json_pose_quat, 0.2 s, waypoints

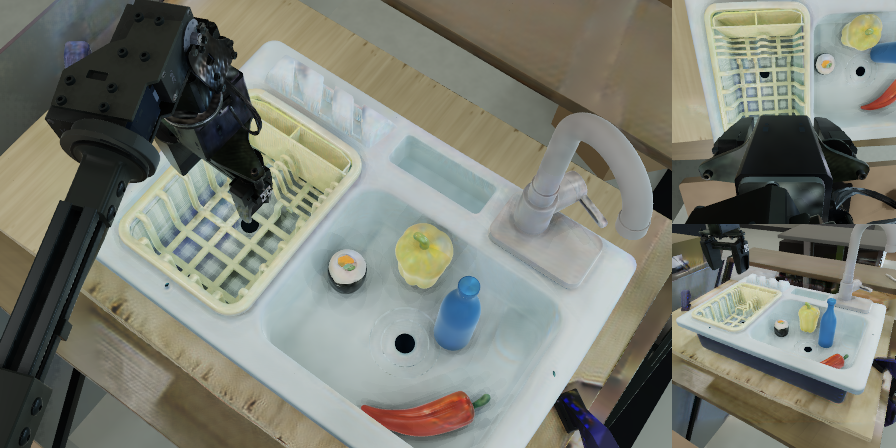R 304 106 166, 4 -7 -100, -4 -100 6, 56. Camera 113 -144 710, 35 27 -90, 61 -80 0
{"arm": {"position": [0.304, 0.106, 0.166], "rotation": [0.033, 0.999, -0.019, 0.021], "gripper": 0.056}}

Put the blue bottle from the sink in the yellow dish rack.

{"arm": {"position": [0.318, 0.067, 0.164], "rotation": [0.028, 0.999, -0.022, 0.022]}}
